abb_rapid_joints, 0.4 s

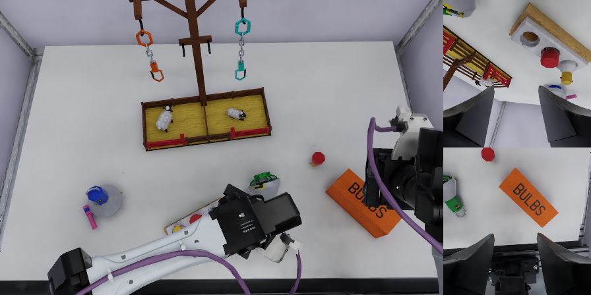R joints -6 68 79 -71 0 -3, 240 -328 252, 51 -4 -86, -4 -100 2, 58. L joints -68 117 106 -73 -17 52, 223 -21 148, 31 3 -95, -84 48 -26, 60. Camera 68 -35 899, 37 2 -93, 0 -100 -2
T_ROB_R: MoveAbsJ [-5.5,67.7,79.4,-71.5,-0.3,-2.8], vmax, fine, tool0;
T_ROB_R: g_MoveTo 57.7;
T_ROB_L: MoveAbsJ [-67.8,116.6,105.5,-72.9,-16.7,52.0], vmax, fine, tool0;
T_ROB_L: g_MoveTo 60.5;

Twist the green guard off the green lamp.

T_ROB_R: MoveAbsJ [-5.6,67.7,79.1,-72.5,-2.6,-4.6], vmax, fine, tool0;
T_ROB_R: g_MoveTo 57.6;
T_ROB_L: MoveAbsJ [-74.4,136.6,121.1,-69.5,-21.5,85.2], vmax, fine, tool0;
T_ROB_L: g_MoveTo 61.2;
